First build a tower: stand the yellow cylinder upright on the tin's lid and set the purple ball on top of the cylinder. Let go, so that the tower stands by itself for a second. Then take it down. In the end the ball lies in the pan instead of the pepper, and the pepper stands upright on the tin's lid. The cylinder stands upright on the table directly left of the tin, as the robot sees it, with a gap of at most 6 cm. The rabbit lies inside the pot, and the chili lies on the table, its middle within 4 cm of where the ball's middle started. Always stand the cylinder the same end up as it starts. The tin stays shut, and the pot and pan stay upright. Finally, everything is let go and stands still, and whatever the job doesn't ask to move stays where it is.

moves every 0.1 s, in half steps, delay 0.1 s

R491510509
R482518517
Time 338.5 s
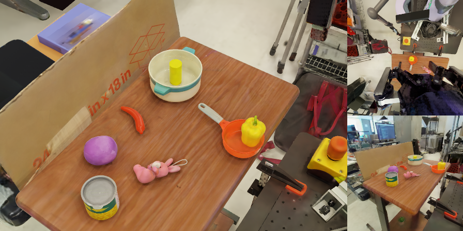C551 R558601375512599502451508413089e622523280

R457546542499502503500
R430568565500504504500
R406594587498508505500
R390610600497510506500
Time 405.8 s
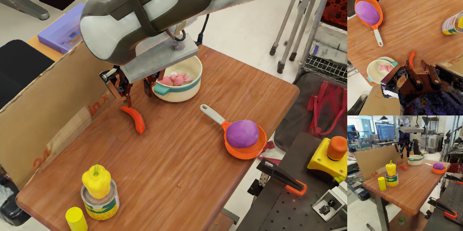C551 R481668393500600497413499450046e554543323

R499608510506524499500
R500594516506516499500
R497570515507510501500
R491550516505508502500
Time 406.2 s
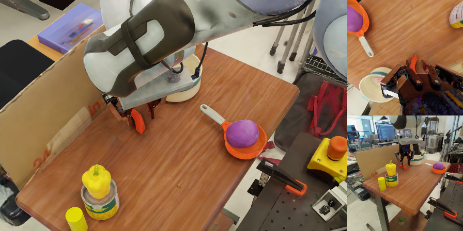C551 R483680392501600497410500457046e550547324

R487532514506506503500
R486520512506506503500
R484516513506504503500
R486514512504504503500
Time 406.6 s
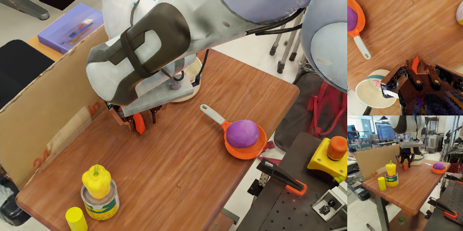C551 R483684393501600498409500458046e548549324

R487514509504504503500
R487514509504504503500
R489514508504504503500
R492512507
R497508506
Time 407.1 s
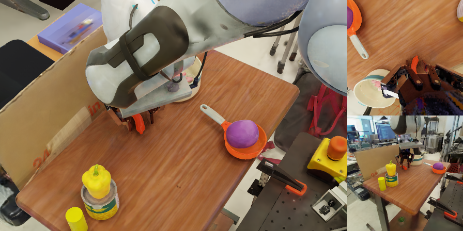C551 R482685394500600500409500459046e548550325

R498504505
hold
hold
R502496499
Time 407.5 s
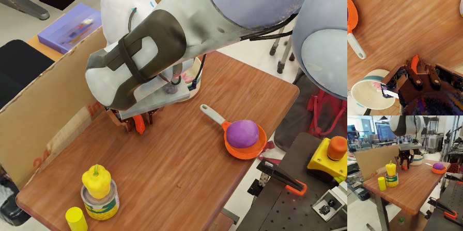C551 R481686395500600500409500459046e547551325

R501496497
R503498496
R503498496
R503498496
R503498496
R503498496
R504498498500500500460
R504498498500500500460
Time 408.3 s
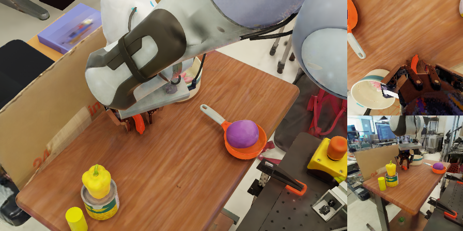C551 R481686395500600500409500459043e547551325

R504498498500500500460
R504498498500500500467
R504498498500500500477
R504500498499500498483
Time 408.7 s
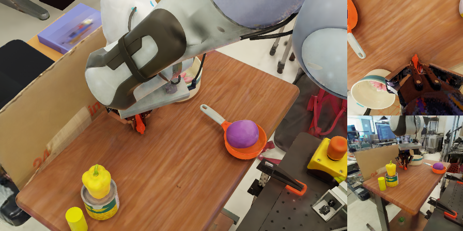C551 R481686395500600500409500459016e547551325

R501486493499500498485
R498470488499500498485
R475456454499500498485
R456444419
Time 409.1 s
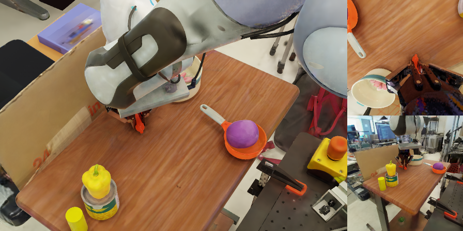C551 R480684394499600500409499459015e547549324

R439454383
R431468364
R444492376
R457510396503500494490
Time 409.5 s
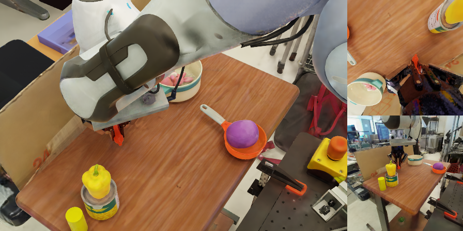C551 R467678376497600499409497459015e547547318

R481526440503500494490
R497536474503500494490
R505538502504500495490
R506538515505500497490
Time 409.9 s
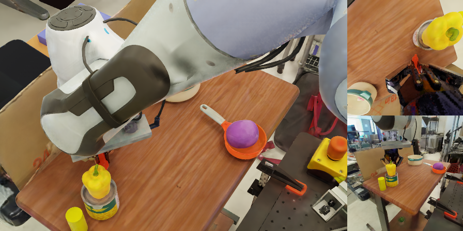C551 R465681367499600497409498459015e545547314

R501530515506500499490
R499522512
R497514511
R498510508
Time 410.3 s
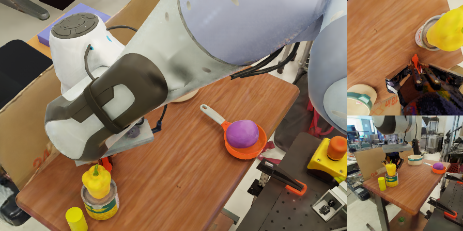C551 R465684368500600498408499460015e544548314

R498508508
R498508508
R499508507
R498508505
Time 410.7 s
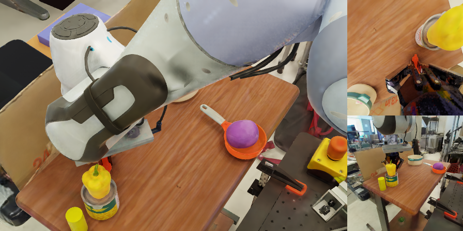C551 R465684368499600499409499459015e544548314

R499506503
hold
hold
R496498502
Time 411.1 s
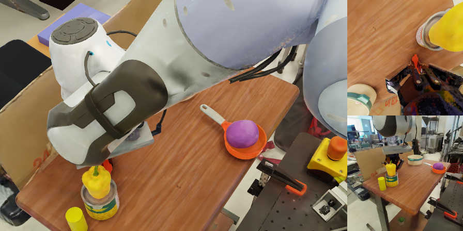C551 R465685368500600500409500459015e544549315

R496498502
R496498502
R496498502
hold
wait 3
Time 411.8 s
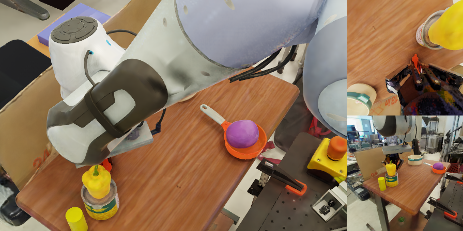C551 R465685369500600500409500459015e544549315

hold
hold
R502502499499500498527
R502502499499500498527
R502502499499500498526
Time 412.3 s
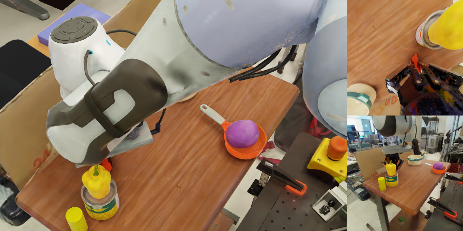C551 R465685369500600500409500459024e543549315

R502502499499500498518
R504486498499500498508
R506470494
R511428492499500498540
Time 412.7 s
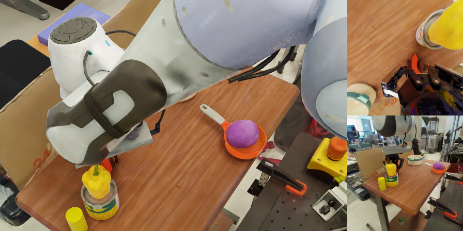C551 R465685369500600500409500459042e544548314

R519390485499500498540
R526358481500500500540
R535340477500502500538
R539366475500502500529
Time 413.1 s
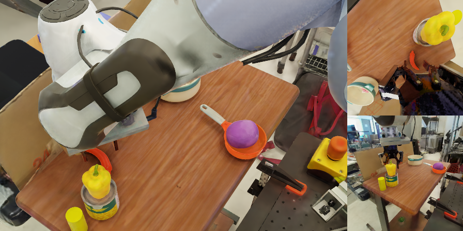C551 R464673369500600501409500459064e548544313

R542400473497502499520
R539446475497500499511
R534478479
R529496482
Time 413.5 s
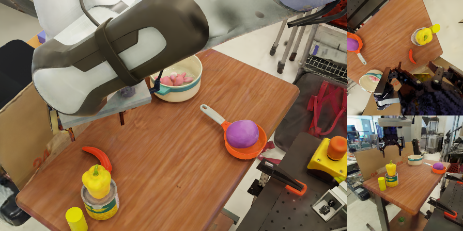C551 R466657367499600500409499460088e556537311

R525500484
R522498486
R517494489
R511490492
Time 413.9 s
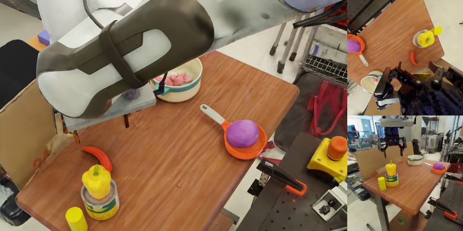C551 R468658366501600500409500459088e557536310

R507492496
R502494499
hold
R496502505
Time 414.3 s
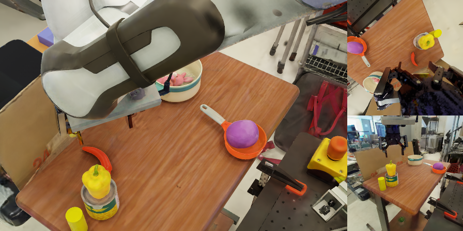C551 R470657365500600499409500459088e558535309

R495504503
R495506503
R495506503
R495506503
R495504503
R495504503
R495504503
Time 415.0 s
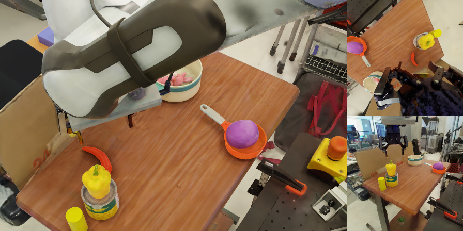C551 R469657365500600500409500459088e558534309

R496504502
R496504502
R496502502
hold
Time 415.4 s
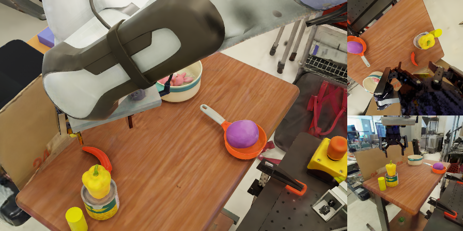C551 R469657365500600500409500459088e558535309

R496498502
R496498502
R496498502
R496498502
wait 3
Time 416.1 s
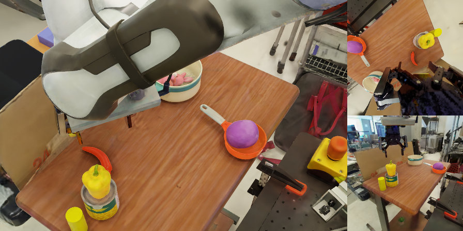C551 R469657366500600500409500459088e558535309

hold
hold
hold
hold
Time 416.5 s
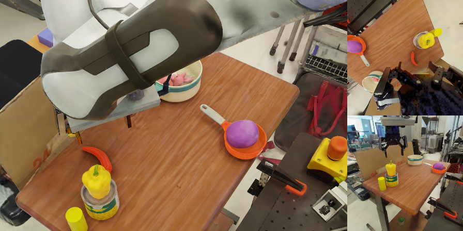C551 R469657366500600500409500459088e558535309

hold
hold
hold
hold
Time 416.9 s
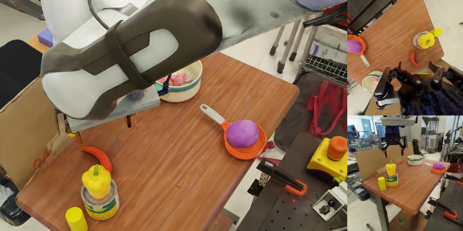C551 R469657366500600500409500459088e558535309

done
